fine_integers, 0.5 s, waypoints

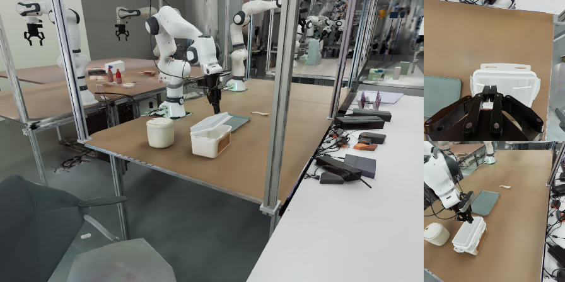R 527 -326 203, 19 2 -98, 13 -99 0, 0. Camera 1191 -1509 601, -47 79 -39, 86 51 0
52673,-32631,20308,-31112,-2029,-2997,0

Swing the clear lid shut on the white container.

53940,-32813,17108,-31145,-2026,-2183,43
